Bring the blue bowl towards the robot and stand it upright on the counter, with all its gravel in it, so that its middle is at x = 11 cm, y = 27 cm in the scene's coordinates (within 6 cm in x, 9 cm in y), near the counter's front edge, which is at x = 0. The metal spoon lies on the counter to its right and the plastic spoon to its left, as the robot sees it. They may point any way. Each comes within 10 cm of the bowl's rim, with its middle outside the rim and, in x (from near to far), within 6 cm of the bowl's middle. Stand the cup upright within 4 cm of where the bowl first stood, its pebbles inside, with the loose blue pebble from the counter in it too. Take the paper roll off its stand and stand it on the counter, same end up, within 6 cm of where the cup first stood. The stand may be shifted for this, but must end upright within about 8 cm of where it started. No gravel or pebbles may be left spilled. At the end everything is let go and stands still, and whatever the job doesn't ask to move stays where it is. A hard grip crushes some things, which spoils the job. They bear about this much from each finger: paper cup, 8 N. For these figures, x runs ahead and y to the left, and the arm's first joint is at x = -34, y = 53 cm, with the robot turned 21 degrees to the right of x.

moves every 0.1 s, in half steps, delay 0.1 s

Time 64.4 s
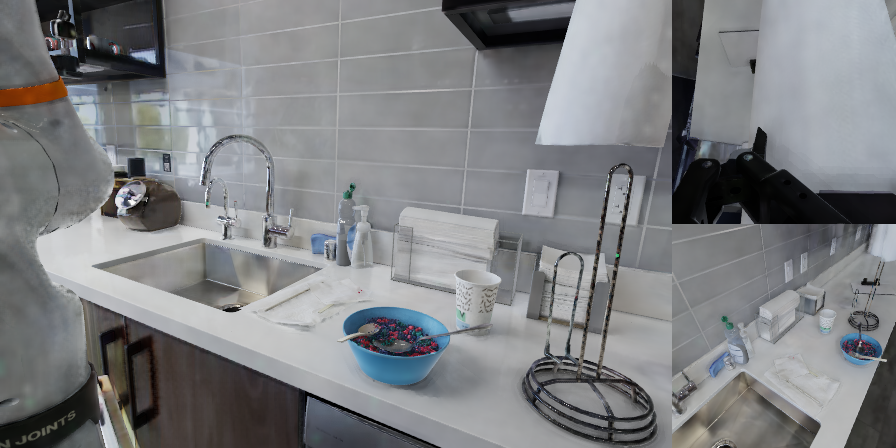C513 R587451376563577489519499598082e438434341

R496504500
R496504500
R496504500
hold
hold
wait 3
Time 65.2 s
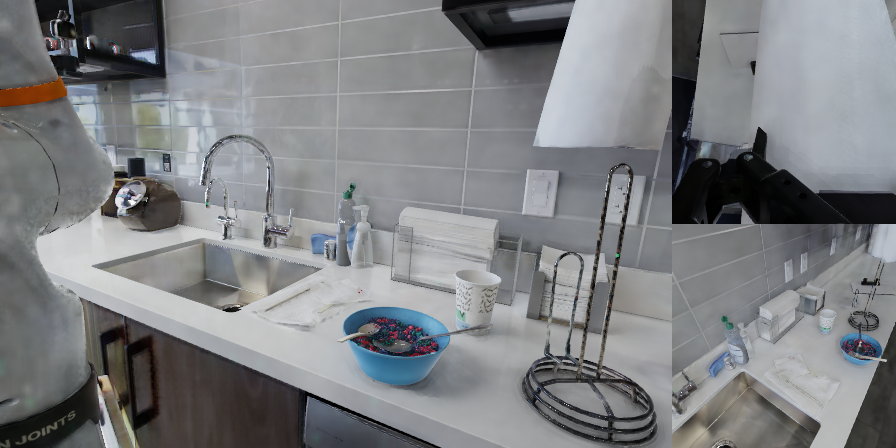C513 R586451376562577488519500598082e438434341

hold
hold
R504500500
R504498500
R480502518500498498490
R454504535500494500490
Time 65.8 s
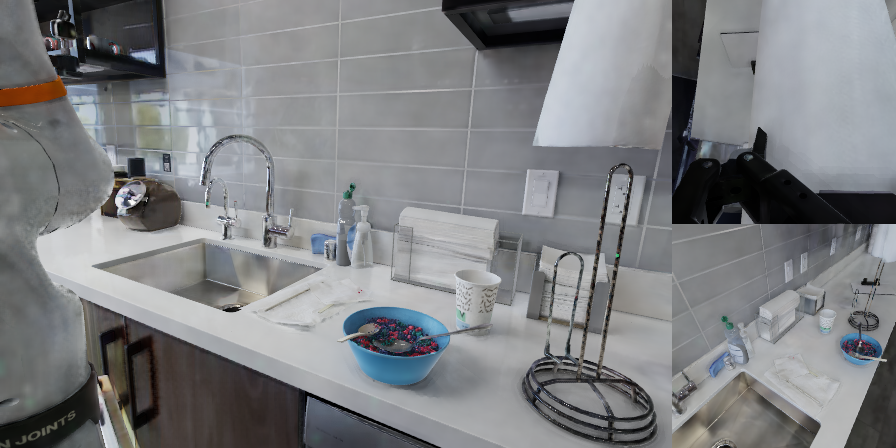C513 R586451376563577488519500598082e436434341

R430508548500492500490
R433506543500492500490
R429510542498492498490
R428516546498492498490
R425522554498490500490
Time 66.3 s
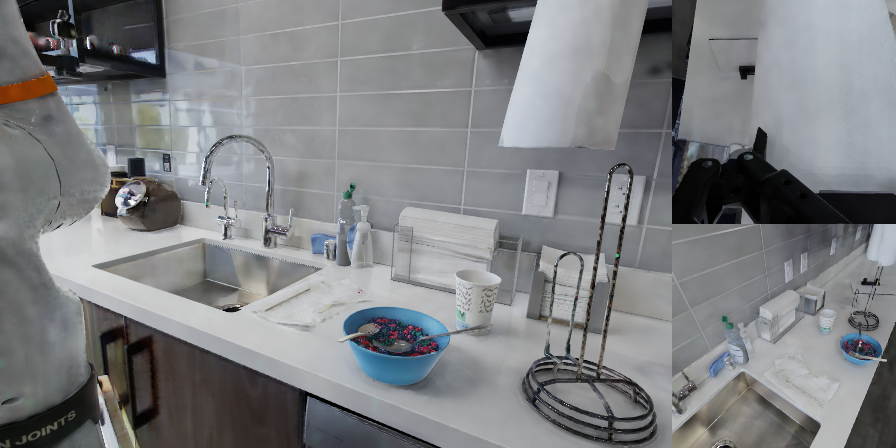C513 R575452385563577492513499599082e428433341

R443520542500494500490
R449526544500494500490
R452536551500492498490
R450544563500490500490
R460536550500494500490
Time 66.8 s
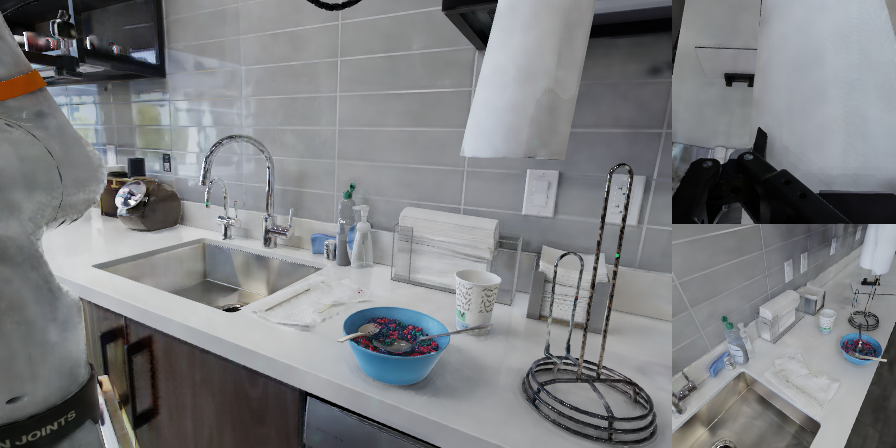C513 R565457393564577496507500600082e421433340

R462538550500494500490
R465542554500494498490
R464552564500492498490
R470544553500494498490
R469544555500494498490
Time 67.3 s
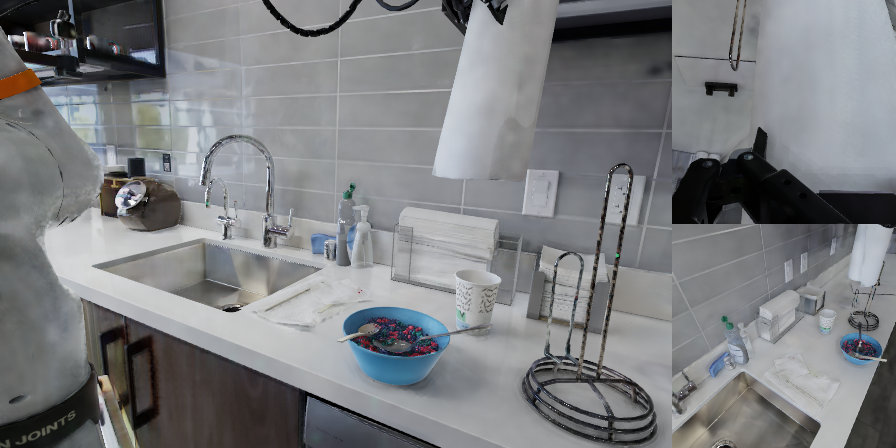C513 R559465404563577500502499600082e417434340

R469544557498492498490
R464548564498492498490
R472538553498494498490
R472540553498494498490
R473540555496492496490
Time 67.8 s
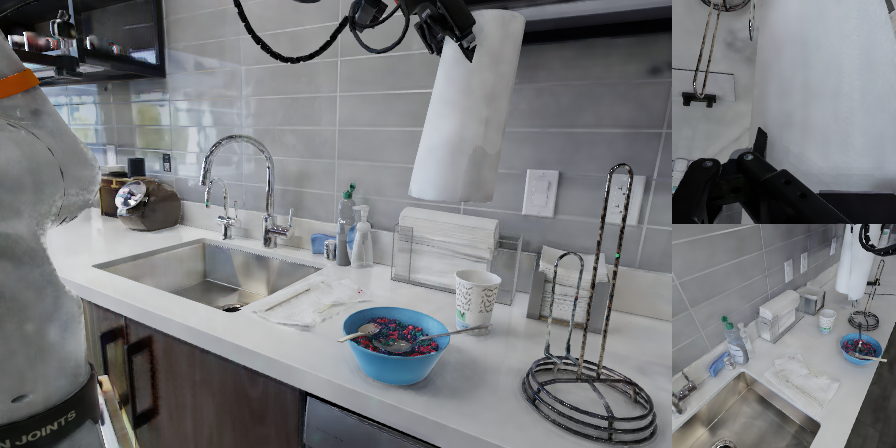C513 R553475415563578504496498600082e416434341

R471548563496490496490
R476538554496492496490
R477540558496494496490
R481542562498494496490
R480550572498494496490
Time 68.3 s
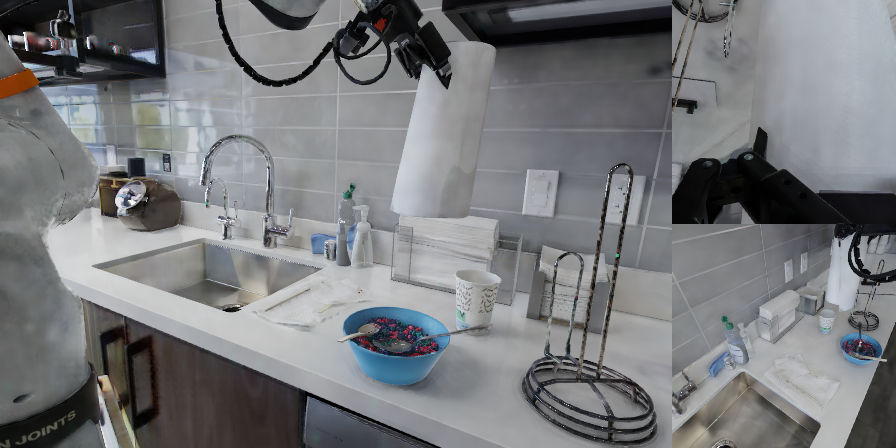C513 R547484424563577507490499600082e415434342

R487542563
R486544565
R488544569
R485548577499500494490
R492538566
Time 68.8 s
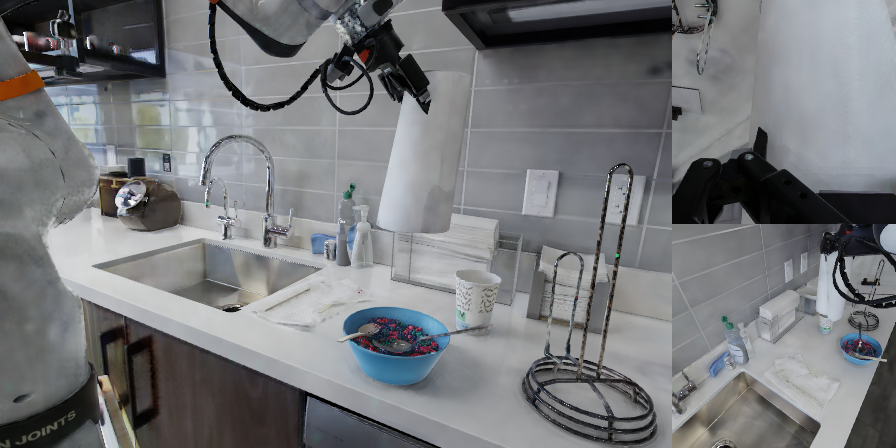C513 R541494436563577508488499599082e419434344

R494538568
R496538570501500494490
R497542580501500494490
R500532570
R502534573502500496490
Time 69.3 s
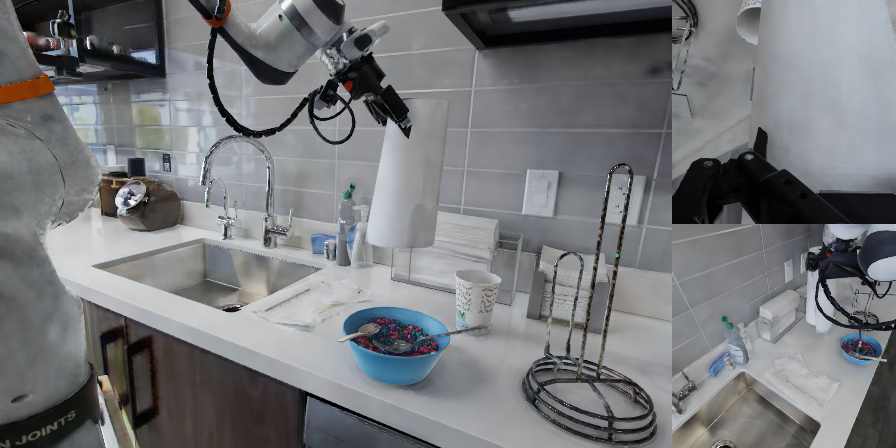C513 R536504446565576508488501599082e424434347

R504536573
R501544579503502494490
R503530563
R506540555
R508548549
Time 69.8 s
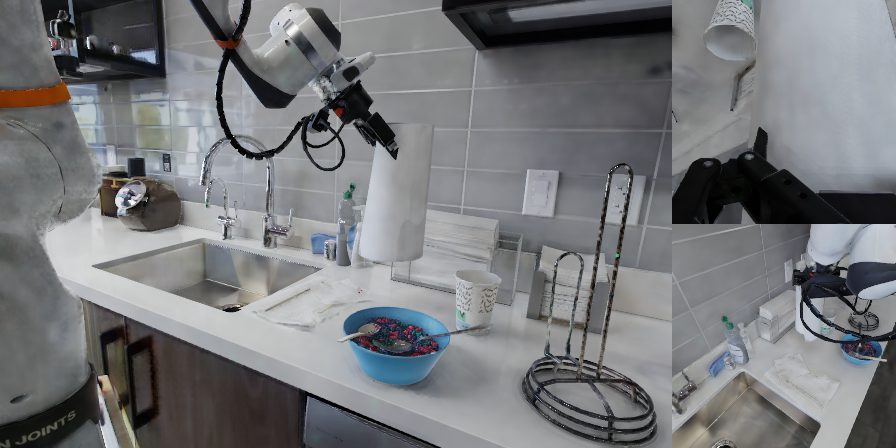C513 R533515457566574509487500599081e435436351

R507554547
R505568543
R508574539
R510572533
R513548528
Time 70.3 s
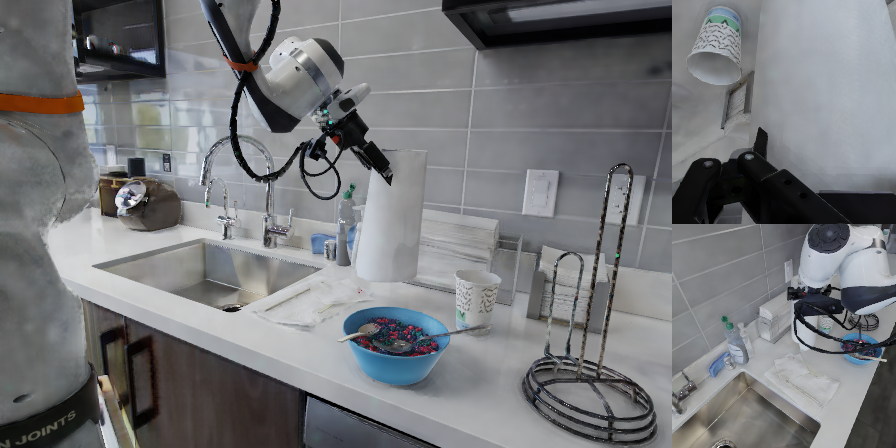C513 R532530461566574509487500599081e446438353

R513538524
R516528520
R516524520503502494490
R516520520501502494490
R514516518501502494490
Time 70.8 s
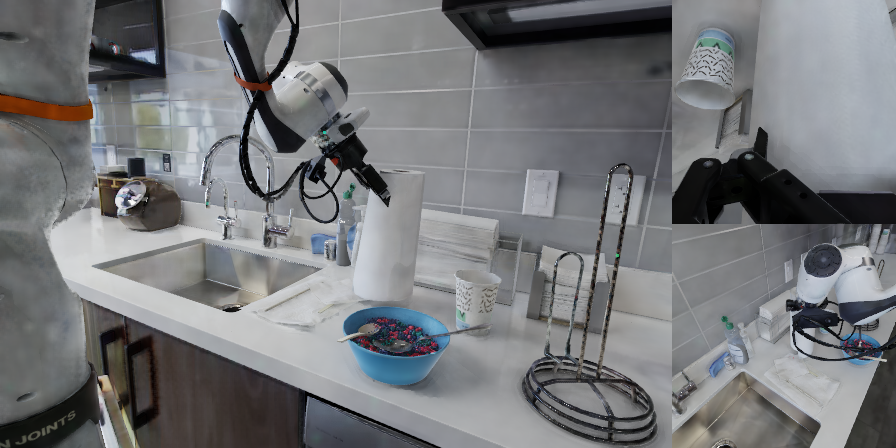C513 R532539462566575509487500599081e452441355

R514510518501502494490
R514506516503504494490
R514504516503504494490
R514504516501504494490
R515504514501502494490
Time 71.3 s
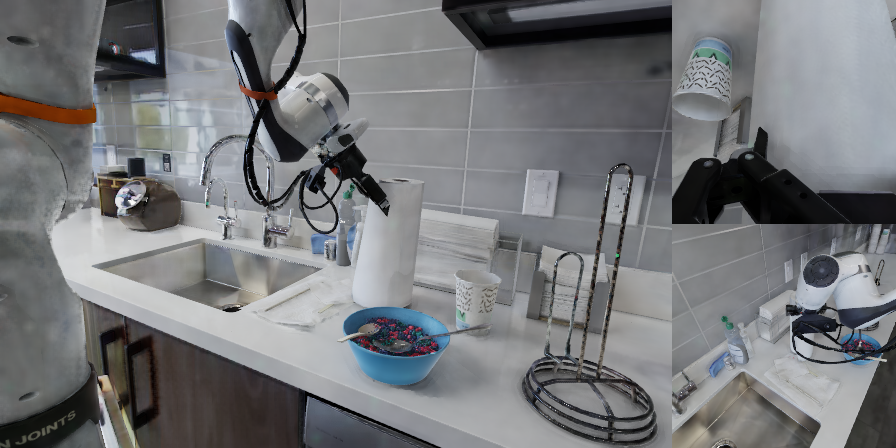C513 R532543462565575509487500599081e455442357

R514500516501502494490
R515496514
R515496514
R515496514
R515496514
R515496514
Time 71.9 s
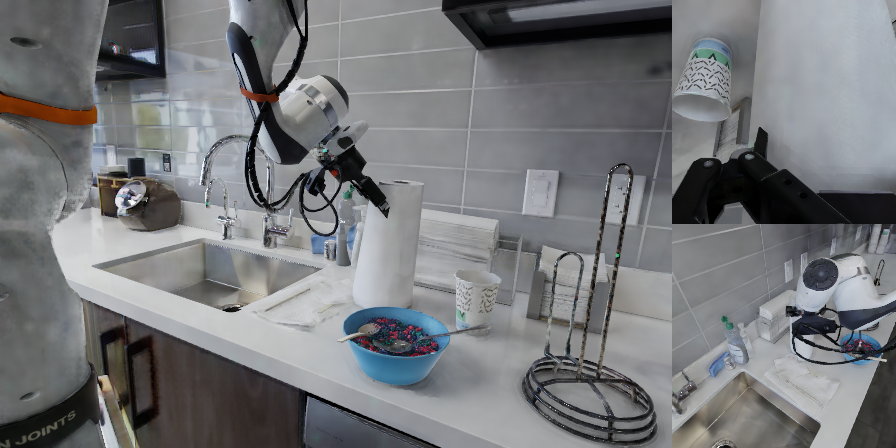C513 R532544462566574509487500599081e456442357

R513496514
R509496511
R505496507
R504496502
R500496500
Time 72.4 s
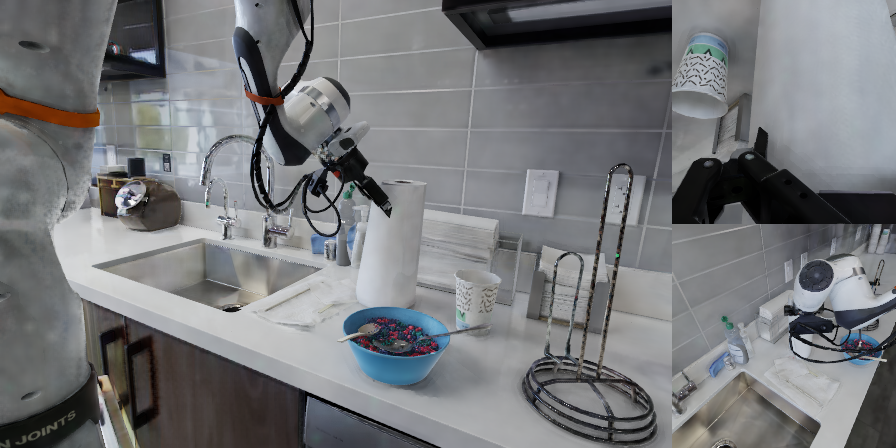C513 R534544464567574508488500599081e457443358

R500496498
R498496498
R498496498
R498496498
R498496498
R500496498
R500496498
R500496496
R500496496
R500496496
R500496496
R498498496
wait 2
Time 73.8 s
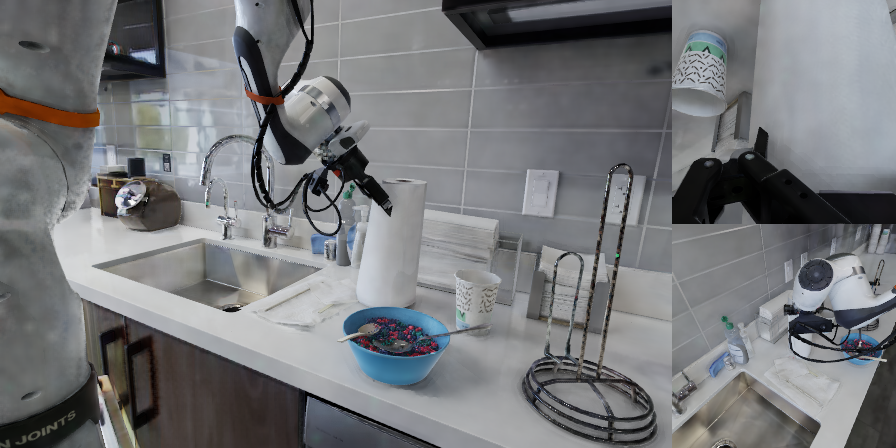C513 R534543464568573509488499599081e457443358

R498502498
R498502498
R498502498500500500514
R498502498500500500508
R498502498500500500508
hold
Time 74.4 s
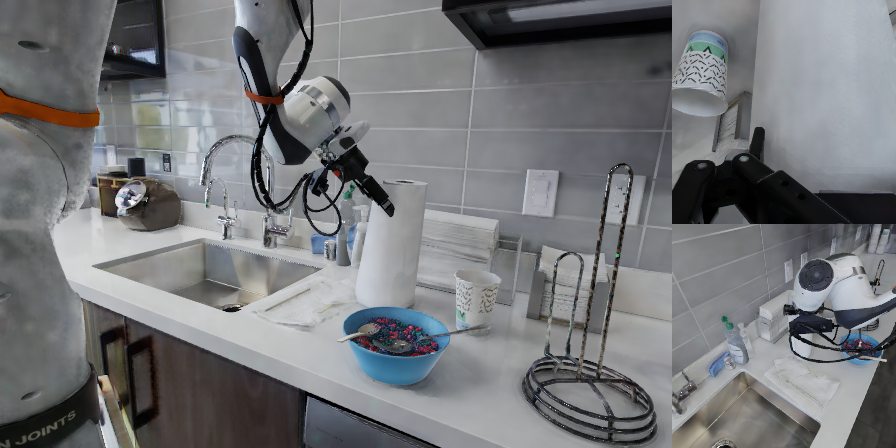C513 R534543464568573508488500599088e457443358

hold
hold
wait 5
R474498499
R448494496
R424494481499502506500
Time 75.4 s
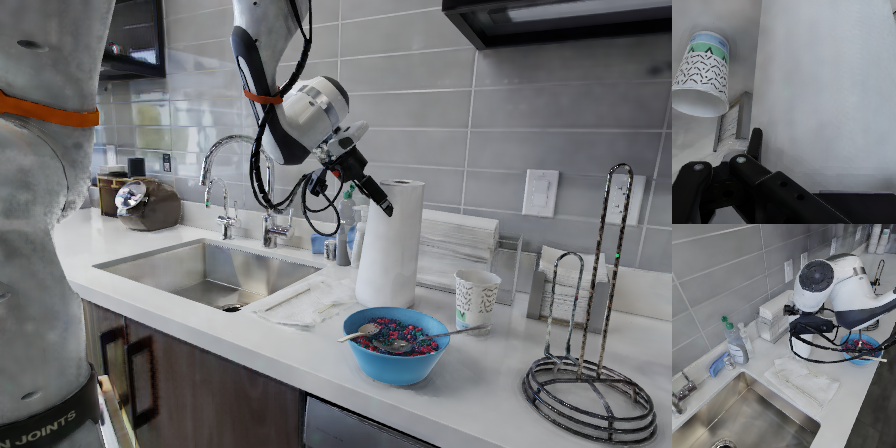C513 R532544464568573508488500599088e455442357

R409494465501504510500
R407492455501504512500
R423498435500504516500
R439504416498504518500
R463504423498504516500
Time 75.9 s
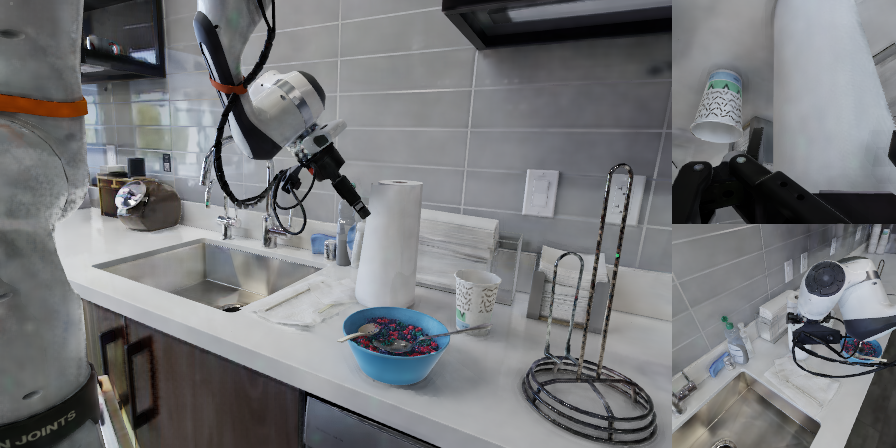C513 R517545457561579506492498600088e444438355

R497510421498502514490
R521516422498502514490
R538524420498500516493
R533520441498500514500
R533520443500498514494
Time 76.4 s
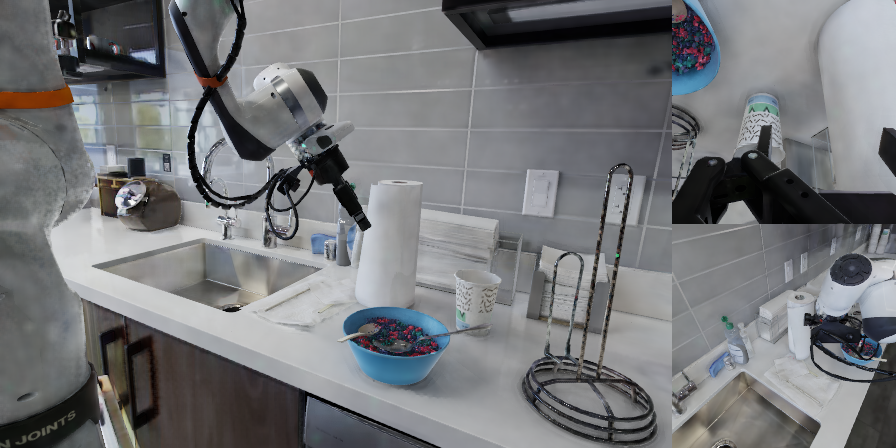C513 R519548443555583503497499600078e436435351

R533522443500498516494
R540524436500500516495
R534518448500498514500
R535520446500498514493
R535522444500498514493
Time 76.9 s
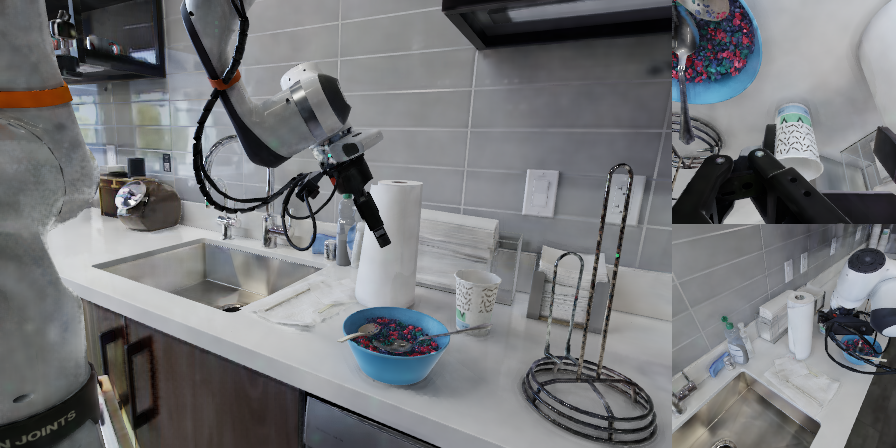C513 R527553430547588501500498600072e437435348

R542526436500500516493
R534520450500498514500
R536522448500498514493
R538528448502498516493
R543534441502500518495
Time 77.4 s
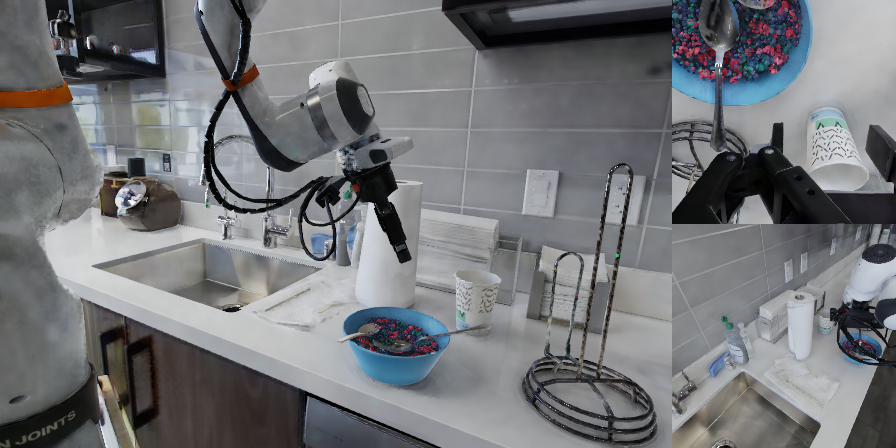C513 R534556417540592499503499600058e440435347

R538530454502498514500
R540534454502498516486
R542536452502498516486
R544538447502498518490
R541532458502498516500
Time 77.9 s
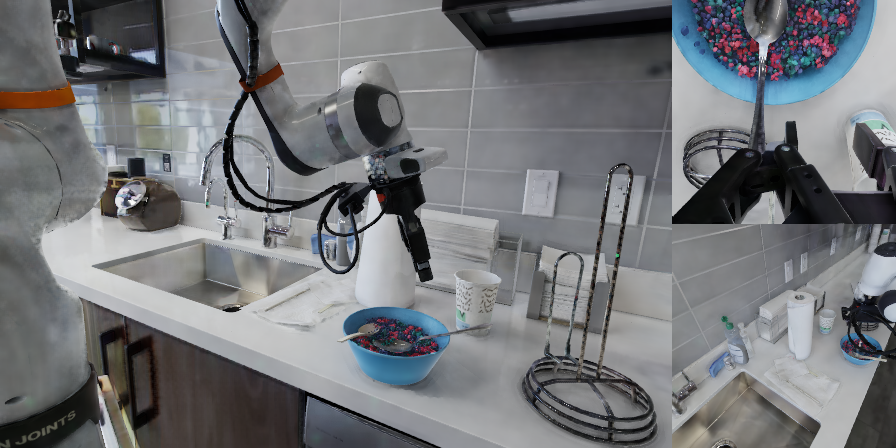C513 R540560405533594498506500600045e443436345

R542530467504498515500
R539526476504498515500
R535524480503496512500
R532522484503496512500
R528520487501496510500
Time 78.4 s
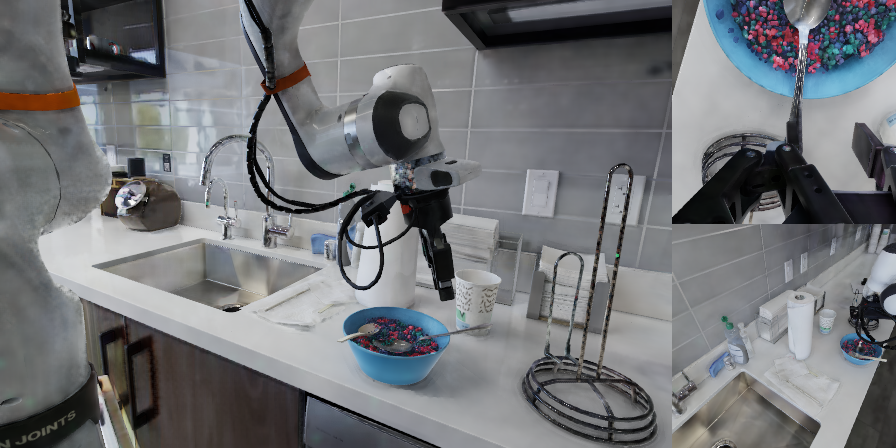C513 R547564396526596498508500600044e448437344

R523518491501496510500
R521516494501496510500
R519516494501498510500
R519514494501498510500
R519514494501498510500
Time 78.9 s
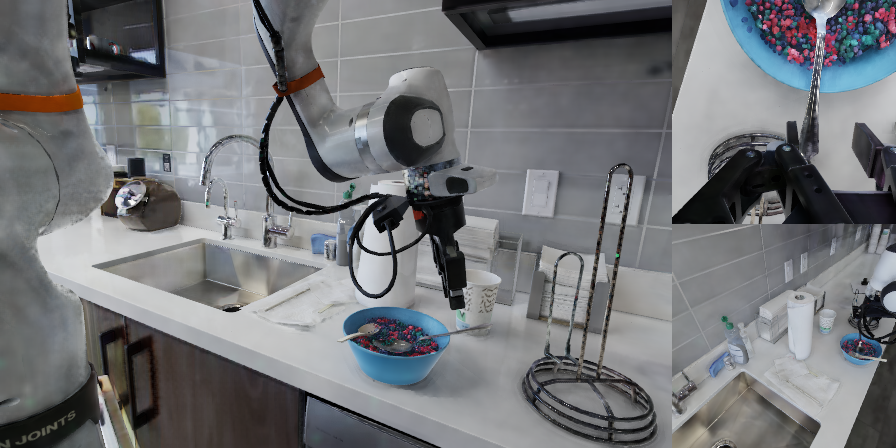C513 R549566392524597498509499600044e451437343

R516514498501496508500
R512512501501496508500
R509510505501496508500
R507508507501496506500
R507508507499496506500
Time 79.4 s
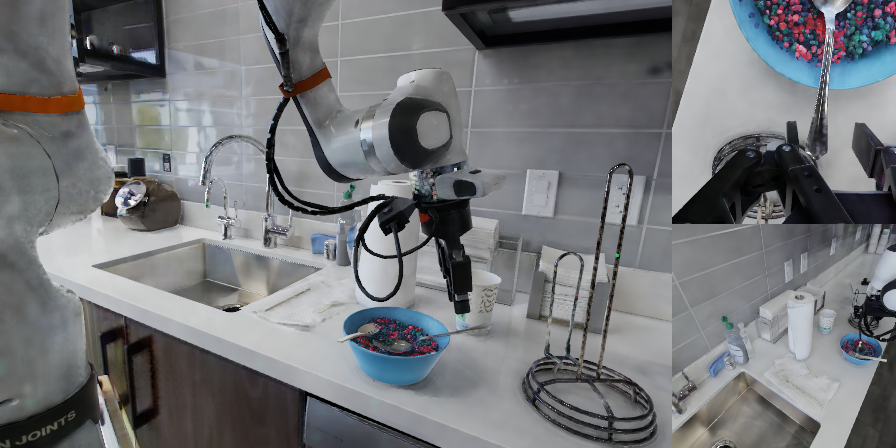C513 R550566391523597498510499600044e452438343

R507508507499496506500
R507508507501496506500
R505506509
R503504506
R500502504
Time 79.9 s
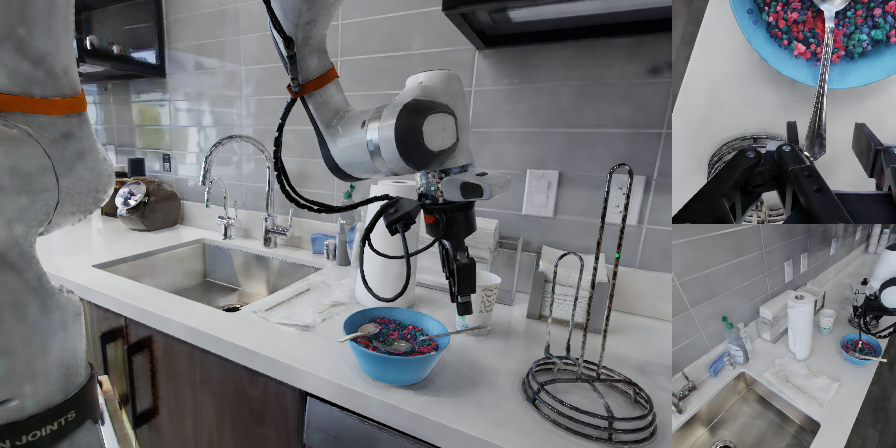C513 R551567392520598499508499600044e454439343

hold
hold
hold
R498498498
R498498498
R498498498
R498498498
R498498498
R498498498
R498498498
R498498498
R498498498
R498498498
R498498498
R498498498
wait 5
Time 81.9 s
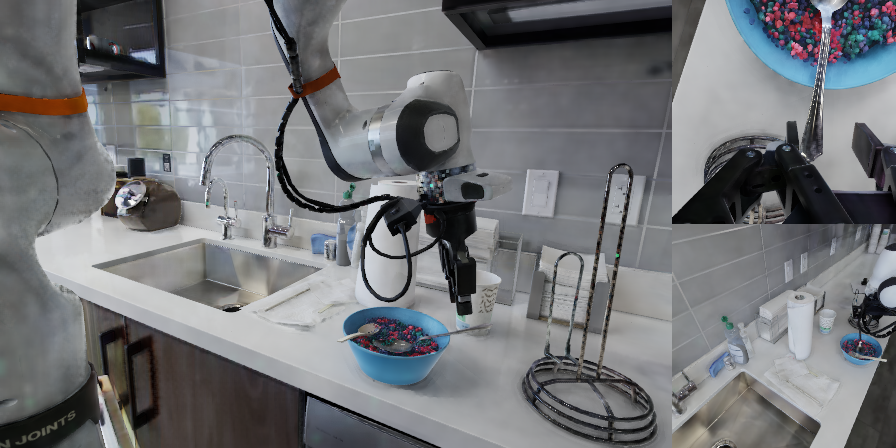C513 R551567392520598499508499600044e455439343

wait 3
R506520501500508500500
R510540501500514500500
R514558502498512500500
R520574504500506500500
R523570511
R526562515
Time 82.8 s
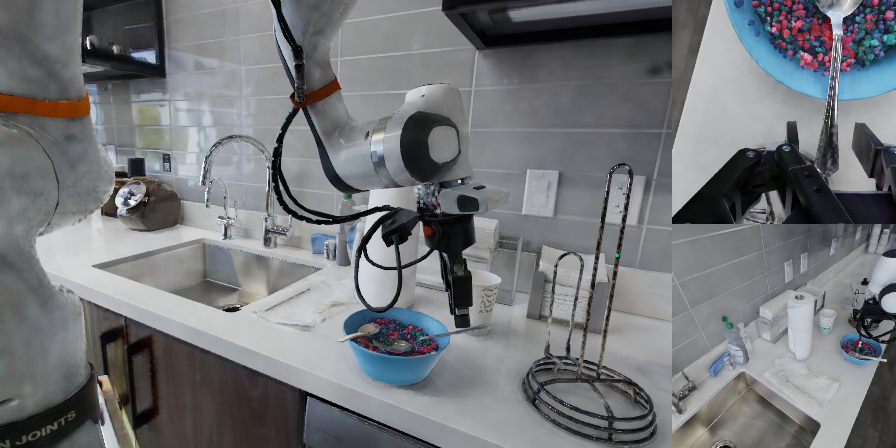C513 R551573390519598496514501599044e458440343

R524544519
R524528521
R520518520502498496460
R520512518500498496460
R518512516500498496460
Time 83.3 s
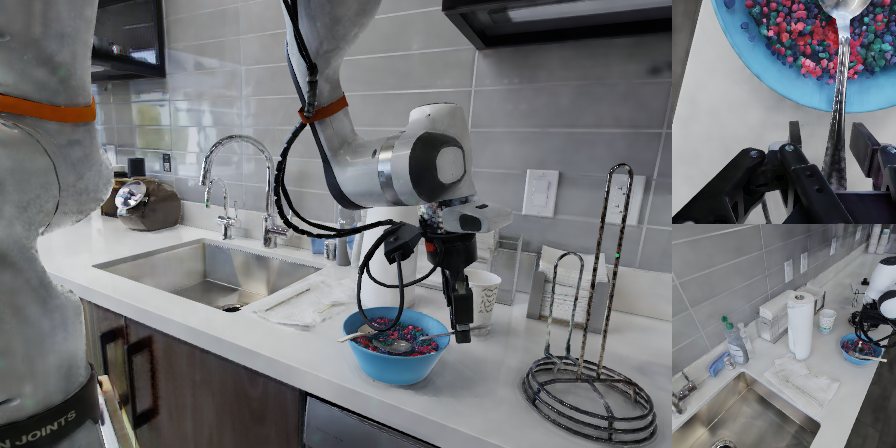C513 R552578390519598497515500599032e463442343

R516512516500498496468
R515512514502498498477
R509512509502500498485
R505510507502500500486
R502510502502500500486
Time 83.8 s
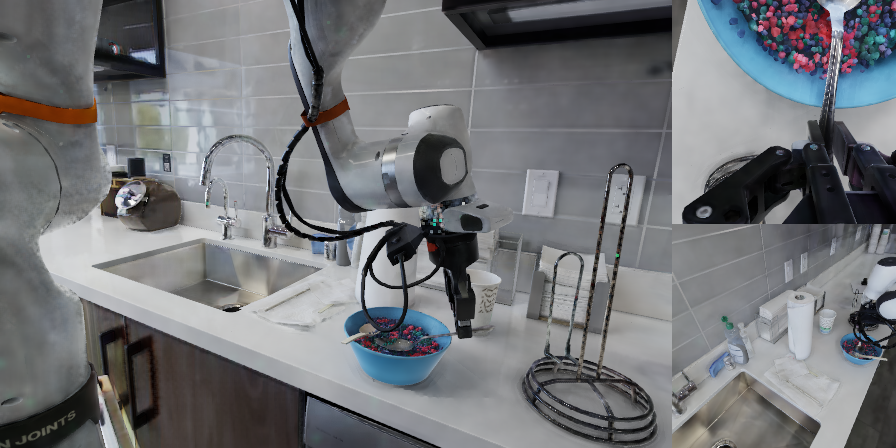C513 R554578392521598497514500599015e464443344

R500510502
R500510500
R500510500
R500510500
R500480500
R500450500
R498420500
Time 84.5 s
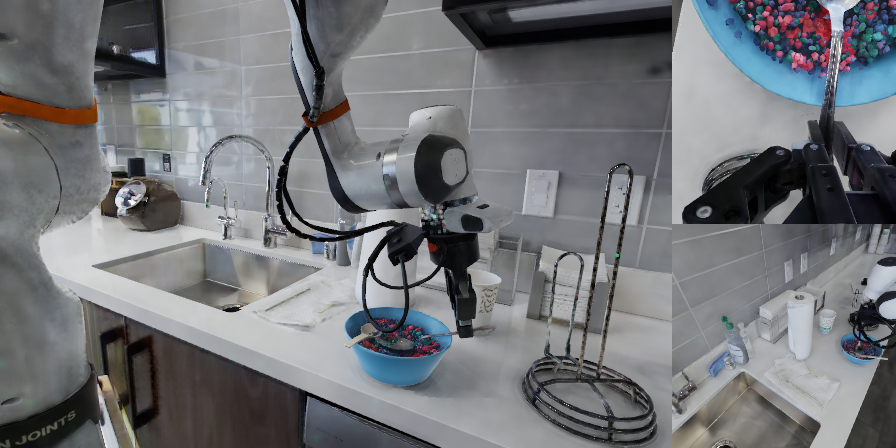C513 R554578392521598498514499599015e464443344

R493396495
R485412490
R479438488496498504490
R478466485496498504490
R478484485497498506490
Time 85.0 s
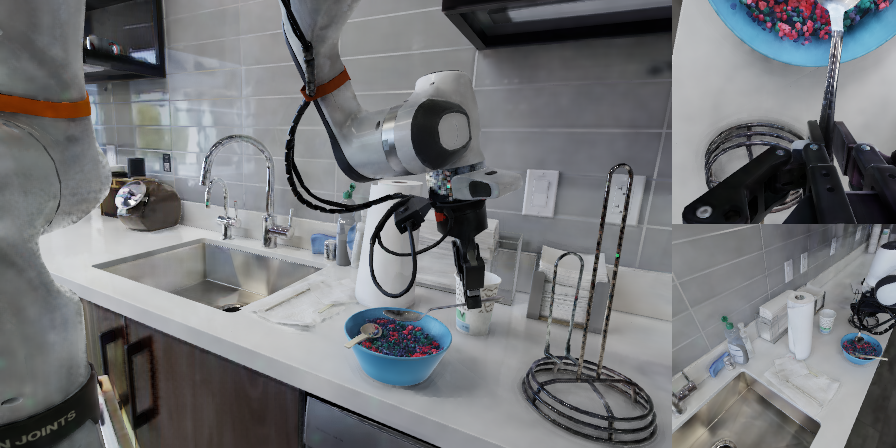C513 R557566394522597499515498599015e458440343

R478492485497498506490
R477492487497498506490
R481490488
R485488492
R491490495
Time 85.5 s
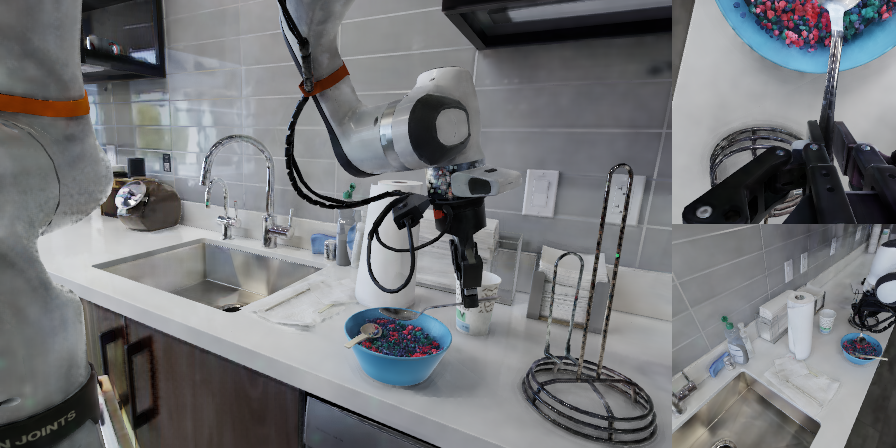C513 R554565392520598498514499599015e456439343

R494494497
hold
hold
R504504500
R504502500
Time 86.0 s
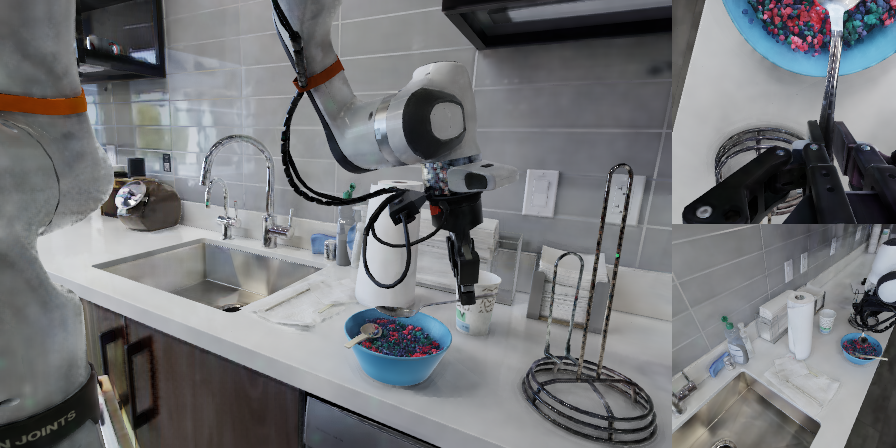C513 R553564392520598497514500599015e454439343

R504502502
R504502502
R504502502
R504502502
R504502502
R504502502
R504502502
R504502502
R504502502
R504502502
R504502502
R511502505500484502490
R517504508499468506490
R523504509497456508490
R525504507497450510490
R523504507495448509490
R523504509495448511490
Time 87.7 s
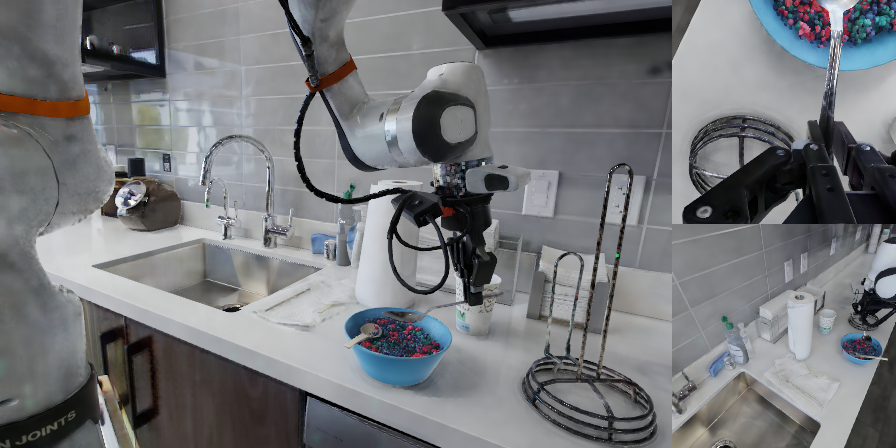C513 R557565393517598500492501600015e458440343

R521504510495448511490
R521504512495446511490
R523504511497446512490
R523504511497446512490
R523502511497448512490
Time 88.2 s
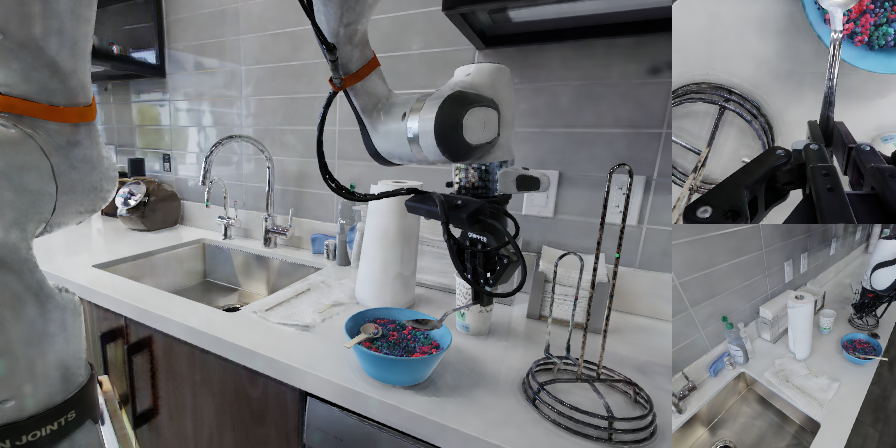C513 R561566394510599502455503589015e464443342

R523502511495448511490
R523502513494448513490
R523504511495446511490
R525512511495448511490
R525522507495452511490
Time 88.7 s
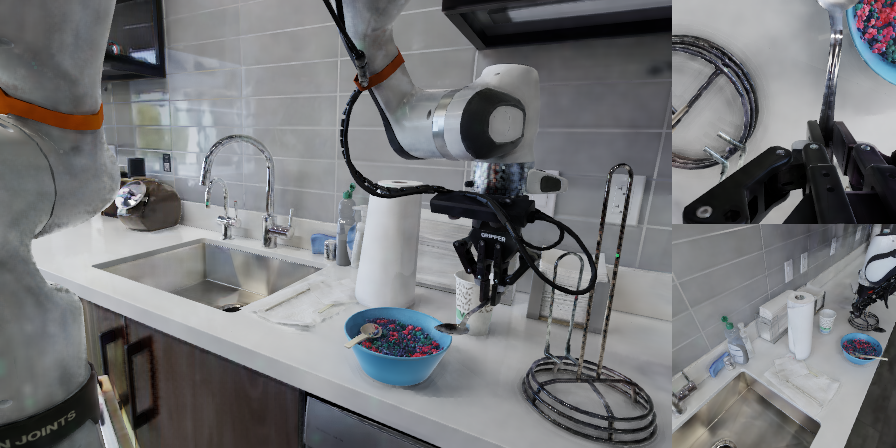C513 R564566395503600502430501571015e470447341

R520550502490466513490
R514574500486480513490
R510592501483490510490
R508574503485494506490
R510568501488498503490
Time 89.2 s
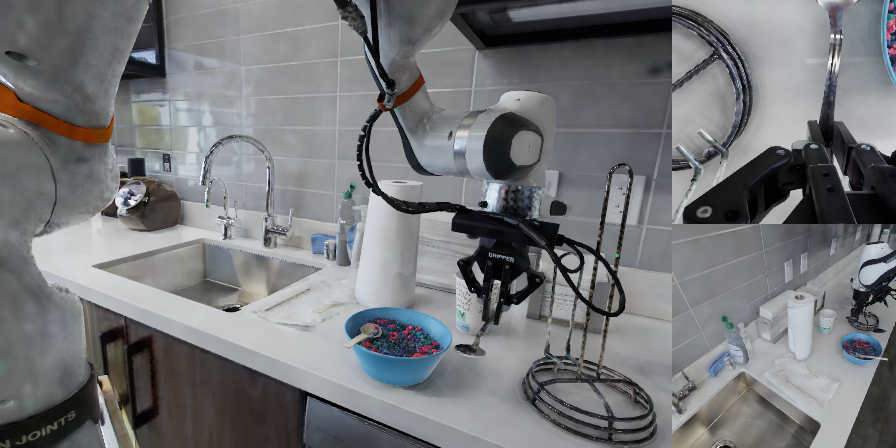C513 R566578396494600498418497557015e480454341

R510558497490502499490
R511552495492504497490
R511546495492504497490
R512540497493502495490
R512530499493502493490
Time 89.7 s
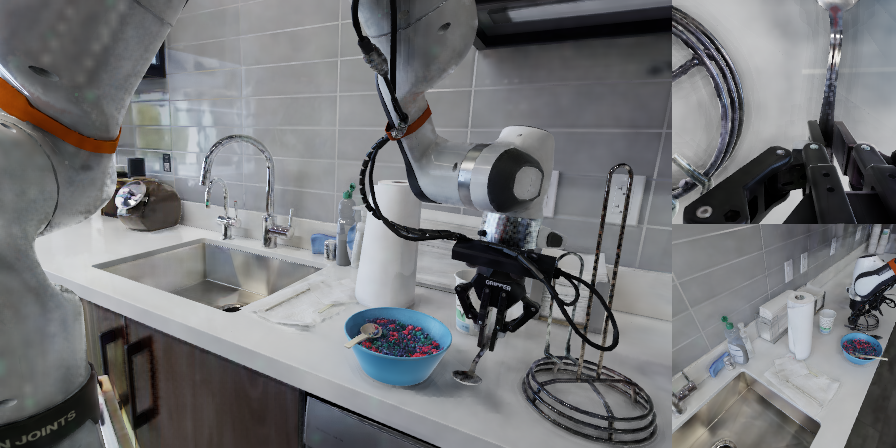C513 R565588396491600496418495557015e486460343

R512524501495502493490
R512522501495502493490
R512520499495502493490
R512522497495504493490
R510522497495504493490
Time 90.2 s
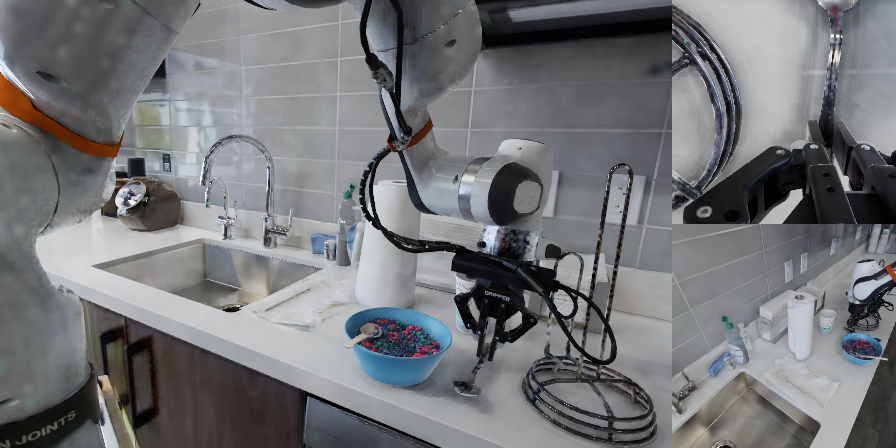C513 R566591396491600496418495556015e487462343

R510522497495504493490
R510516497493502493518
R510512497493502493518
R510508497495502493517
R510506497495502493509
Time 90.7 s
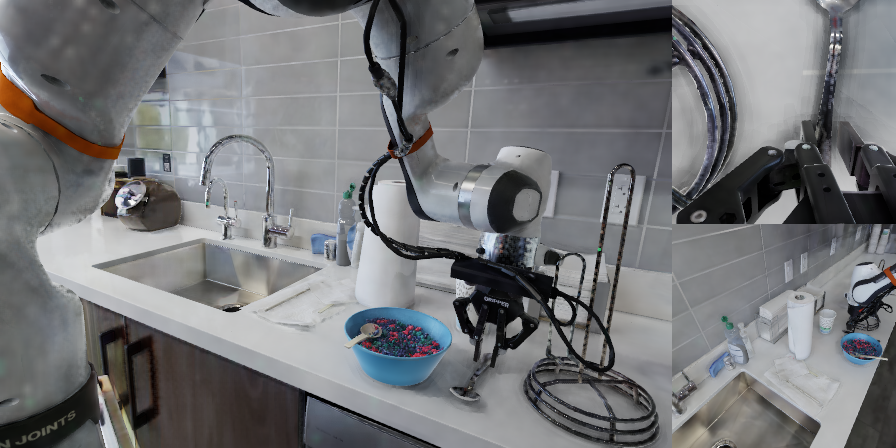C513 R566594396492600496418496557031e488463344

R510504497495502493500
R508504497495502493500
R506504497495502495500
R504504498
hold
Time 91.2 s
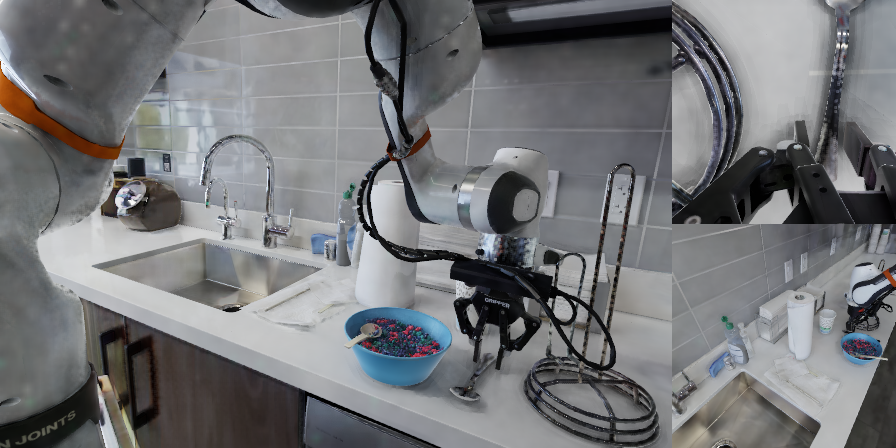C513 R567594396494600494418499557032e488463344

hold
hold
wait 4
R498456500
R500412500
R492374499
